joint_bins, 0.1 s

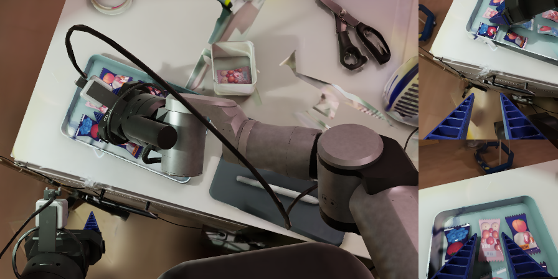R joints -62 -10 76 -59 -33 27 -58, 451 162 19, 46 58 -67, 79 -62 0, 42. L joints -7 73 -66 -143 -19 64 5, 240 220 74, 63 -11 -77, -17 -99 0, 43. Camera 163 -2 1009, 18 -3 -98, -16 -99 0

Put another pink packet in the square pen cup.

128 129 128 130 128 127 127 102 128 128 128 128 128 128 128 103
